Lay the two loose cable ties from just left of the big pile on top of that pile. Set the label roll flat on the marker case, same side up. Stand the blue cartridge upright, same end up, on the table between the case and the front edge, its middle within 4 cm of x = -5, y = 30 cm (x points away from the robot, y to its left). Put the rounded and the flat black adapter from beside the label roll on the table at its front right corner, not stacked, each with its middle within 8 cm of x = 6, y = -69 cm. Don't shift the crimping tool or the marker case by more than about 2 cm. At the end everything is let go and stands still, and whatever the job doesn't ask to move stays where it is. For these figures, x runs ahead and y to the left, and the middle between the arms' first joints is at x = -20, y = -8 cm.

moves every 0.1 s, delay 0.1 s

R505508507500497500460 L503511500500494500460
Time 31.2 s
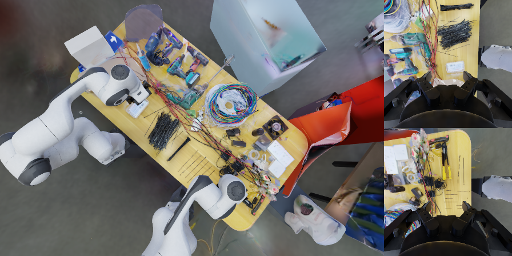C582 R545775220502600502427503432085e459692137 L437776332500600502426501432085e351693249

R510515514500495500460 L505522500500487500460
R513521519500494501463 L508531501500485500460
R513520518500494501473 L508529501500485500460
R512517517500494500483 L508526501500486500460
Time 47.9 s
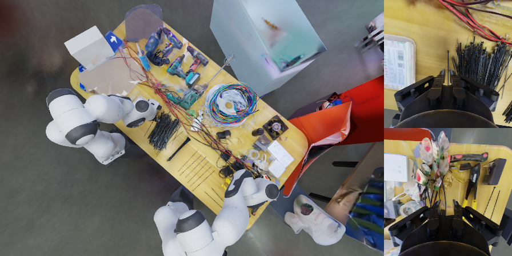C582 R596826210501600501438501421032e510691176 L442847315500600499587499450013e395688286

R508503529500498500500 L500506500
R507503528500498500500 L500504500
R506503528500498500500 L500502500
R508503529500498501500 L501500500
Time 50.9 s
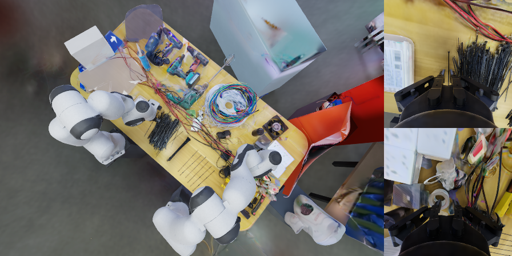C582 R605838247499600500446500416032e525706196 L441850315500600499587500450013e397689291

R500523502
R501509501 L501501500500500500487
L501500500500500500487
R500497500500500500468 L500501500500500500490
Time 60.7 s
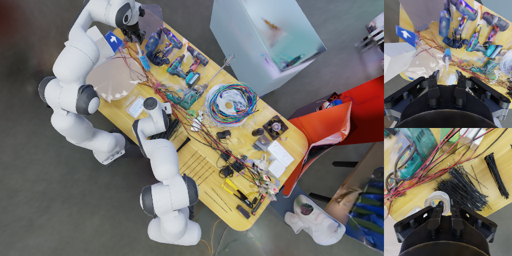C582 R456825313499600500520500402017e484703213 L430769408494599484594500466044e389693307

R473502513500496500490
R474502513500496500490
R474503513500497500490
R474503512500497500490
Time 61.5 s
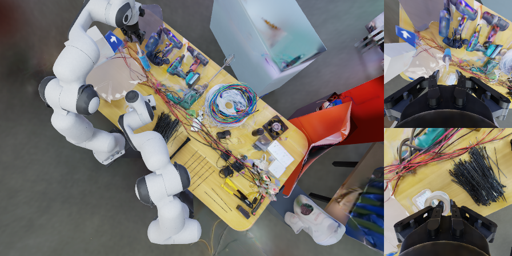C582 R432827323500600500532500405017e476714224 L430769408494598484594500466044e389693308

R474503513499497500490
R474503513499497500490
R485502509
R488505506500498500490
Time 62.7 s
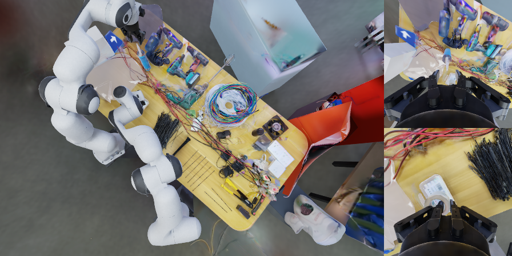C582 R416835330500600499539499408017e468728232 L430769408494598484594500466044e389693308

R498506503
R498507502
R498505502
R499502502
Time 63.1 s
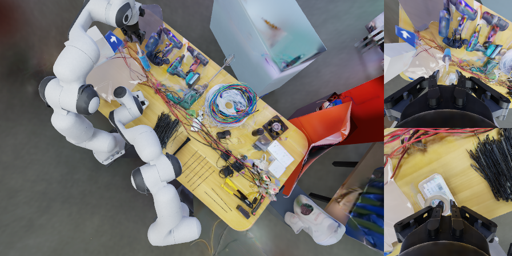C582 R416837330500600499539499408017e467730232 L430769408494598484594500466044e389693308

hold
hold
hold
hold
R499500500500499500515
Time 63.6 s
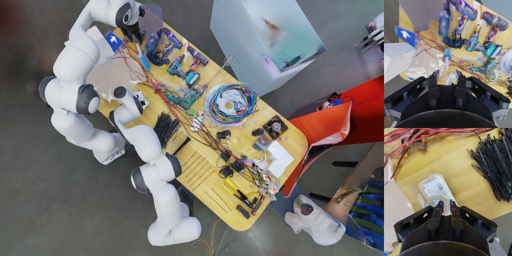C582 R416837331500600500539500408017e467730232 L430769408494598484594500466044e389693308

R499500500500499500515
R500500500500500500515
R501500500500500500508
R500485500
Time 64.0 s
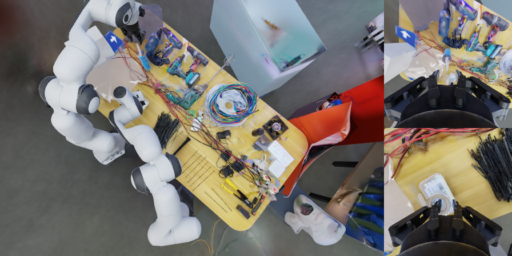C582 R415837331500600500539500408032e467729232 L430769408494598484594500466044e389693308

R500469500
R506462497
R512468494
R521487492500500501526
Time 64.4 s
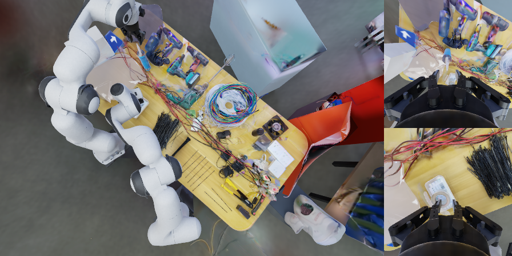C582 R416827331500600500539500408032e468725230 L430769408494598484594500466044e389693308

R525495491501501501526
R527499490502500502523
R526499489501500501514
R526500489
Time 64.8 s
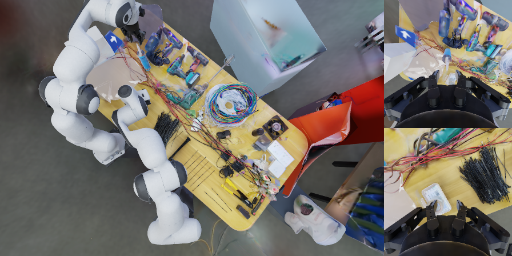C582 R428823328500600502539501408056e474717225 L430769408494598484594500466044e389693308

R525501490501500501500
R526501491
R527500490501500501500
R526499490501500501500
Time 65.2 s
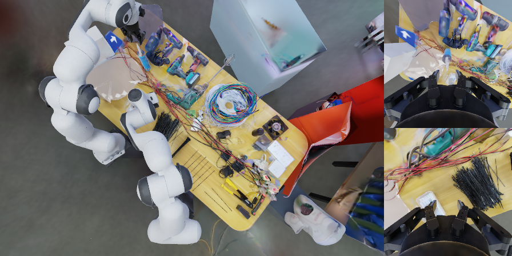C582 R438824325499600503538503408058e478712222 L430769408494598484594500466044e389693308

R525500490502500502500
R527501490
R527501490
R526499491501501501500
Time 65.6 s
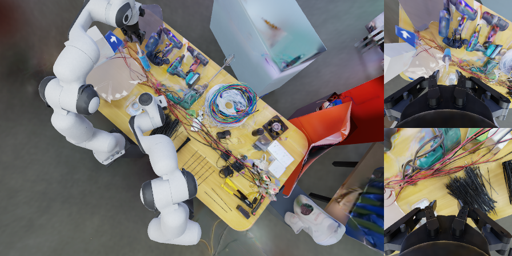C582 R451824321498600504538505408058e483707217 L430769408494598484594500466044e389693308

R525499490
R526500489
R526500490501500501500
R526500491
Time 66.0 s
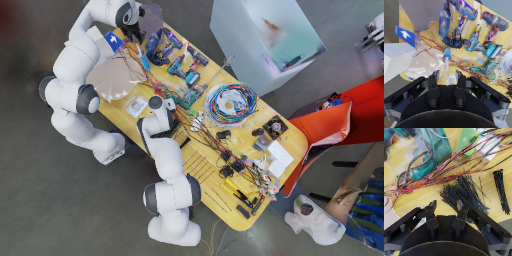C582 R462824318498600505537506407058e487704213 L430769408494598484594500466044e389693308

R526500490502500501500
R526500491
R526500491502501501500
R527500491
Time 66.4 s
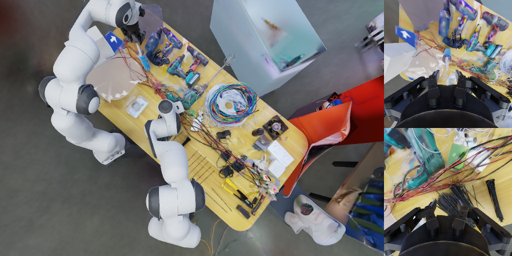C582 R473824314497600508536508407058e490701210 L430769408494598484594500466044e389693308

R527501490
R526500490501500501500
R526500491
R526500490502500501500
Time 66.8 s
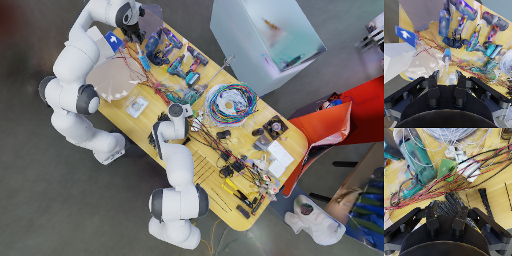C582 R485825311496600509536510407058e493699207 L430769408494598484594500466044e389693308

R526500491
R526500490
R526500491501501501500
R526500491
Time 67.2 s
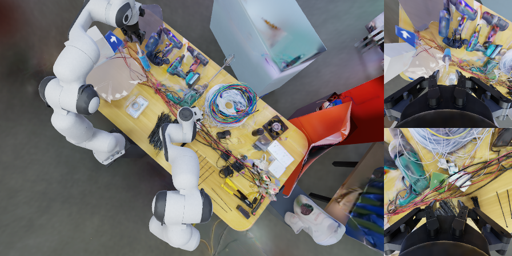C582 R497825308496599510535511407058e496698204 L430769408494598484594500466044e389693308

R526500490
R526500491502500500500
R526500492
R526501490
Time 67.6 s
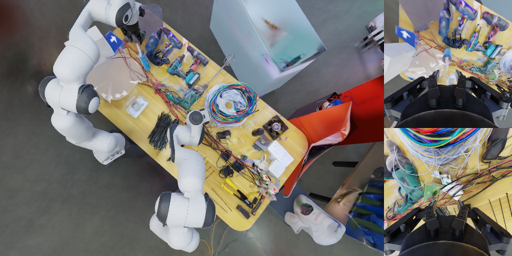C582 R508825304496599512534513407058e499697201 L430769408494598484594500466044e389693308

R526500491501501501500
R526499491
R526500490502500501500
R526500491
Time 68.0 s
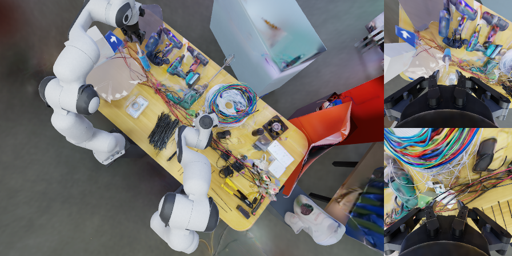C582 R520825301495599514533515407058e502697199 L430769408494598484594500466044e389693308

R526500491
R526500491501500501500
R526500492
R527501492502501501500
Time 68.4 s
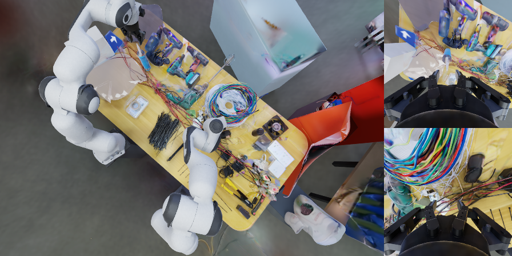C582 R531825297494599515533516407058e505696197 L430769408494598484594500466044e389693308

R526501492
R525502492
R526501492501500501500
R526501493
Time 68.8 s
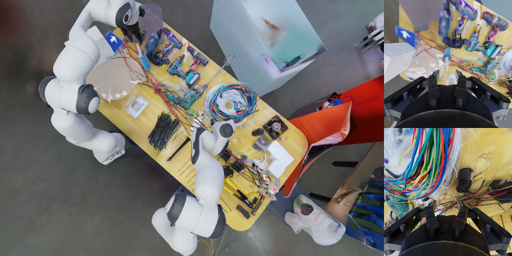C582 R543826294494598517532518407058e508697196 L430769408494598484594500466044e389693308

R527501493501500501500
R526503493
R525504493502500501500
R514503496
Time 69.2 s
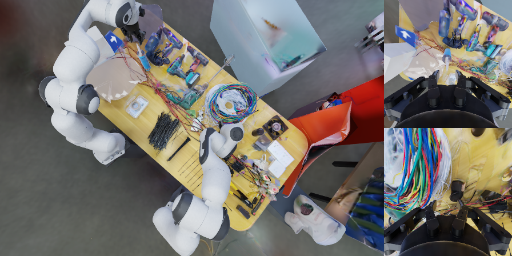C582 R554826290493598518532520407058e512698195 L430769408494598484594500466044e389693308

R511505497
R509508498
R515510496
R511506496
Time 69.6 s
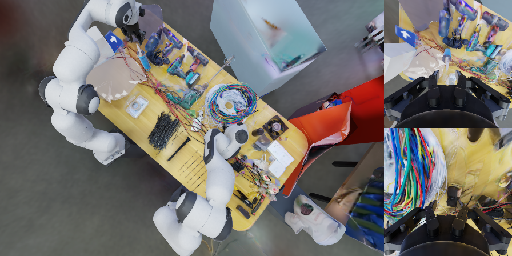C582 R560829289493598519532521407058e515700196 L430769408494598484594500466044e389693308

R505504499
R503505499
R505507498
R507507498
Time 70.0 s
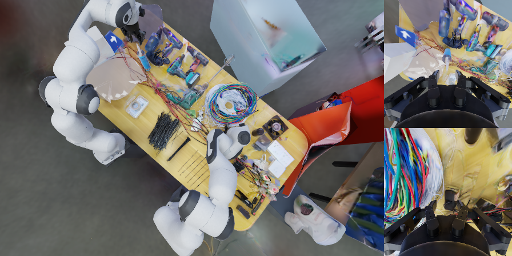C582 R562831288493598520532521407058e517701196 L430769408494598484594500466044e389693308

R505505499
R505505499
R505506498
R504504498
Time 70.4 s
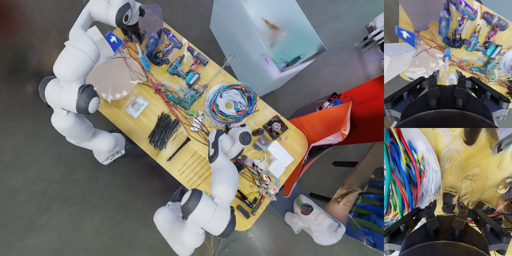C582 R564833287493598520532521407058e519702197 L430769408494598484594500466044e389693308

R502501499
hold
hold
hold
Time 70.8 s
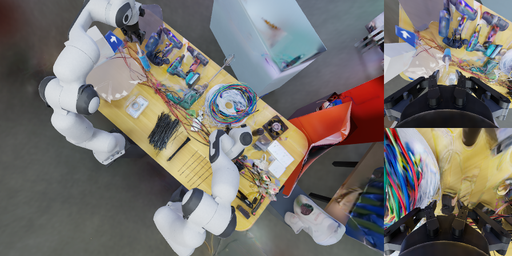C582 R565834287493598520532521407058e520703197 L430769408494598484594500466044e389693308

hold
R502503500504505501500
R504507501507509502500
R503516500505505501500
R500521502
R499519505 L499511500
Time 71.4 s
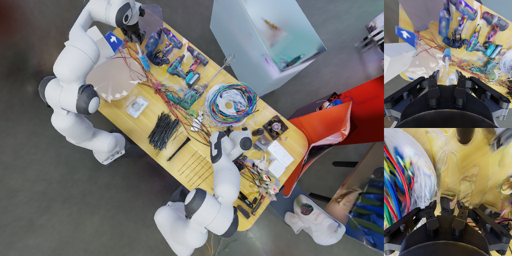C582 R566839287493596526524527407058e523705197 L430769408494598484594500466044e389693308

R501517504 L497523499
R502509501 L497532500
R501503501 L499531500
R501498500 L501525500
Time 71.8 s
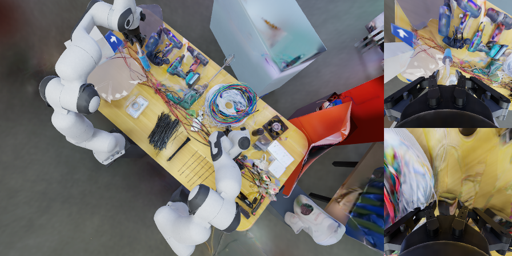C582 R566844288493596526525527407058e525708200 L429779408494598483594500466044e389693308

L500523499
R501499497495500499500 L499513500
R501499494490500498500 L499504500
R502497495487501496500 L500497500500500500460
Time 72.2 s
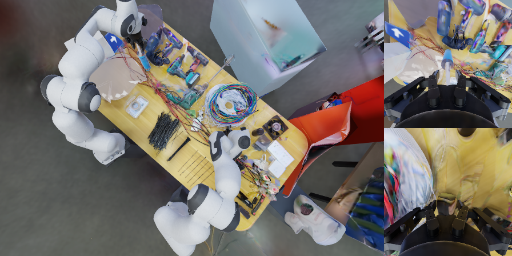C582 R566844287494597522525523406058e524708201 L429786408494598483594500466044e390694310

R502497495487501496500 L500498499499500500460
R503499494487500496500 L500499499499500500460
R504499495489500497500 L500500500500500500468
R503500498494500498500 L500500500500500500478
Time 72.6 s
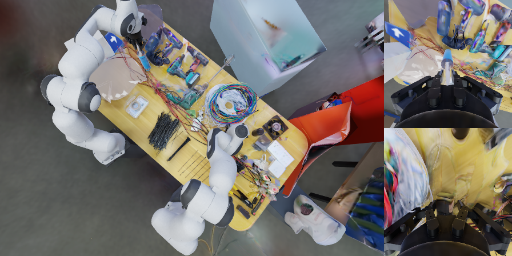C582 R566843285498600503526504403058e519707205 L429786408494598483594499466018e390694310

R502502499 L500501500500500500486
R502502499500500500460 L500490500500500500486
R501501500500500500460 L500479500500500500486
R500501500500500500460 L500465500
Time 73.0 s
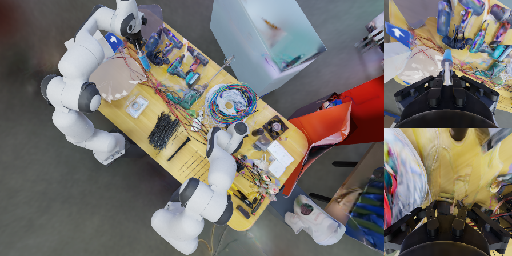C582 R567843284499600500525500403050e518708207 L429784408494598483594499466014e390694310

R500501500500500500460 L500460499
R500501500500500500460 L500473499
R500501500500500500460 L500481499
R500501500500500500460 L500481499
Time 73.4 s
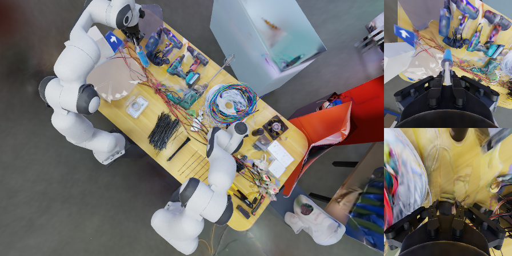C582 R567843284500600500525500403043e518708207 L429772408494598483594500466014e389693308

R510496499 L500483500
R519491499 L500490500
R528489499
R528489500
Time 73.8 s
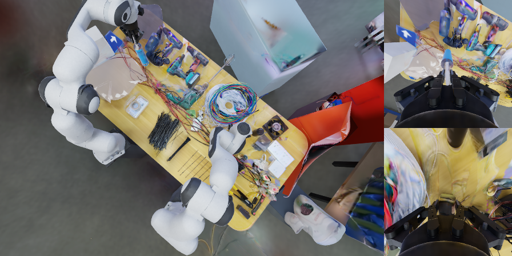C582 R572842284500600500525500403043e519709206 L429767408494598483594500466014e389693308

R525491501 L500498500
R525491501 L500497499
R520483501 L500498499
R513478501
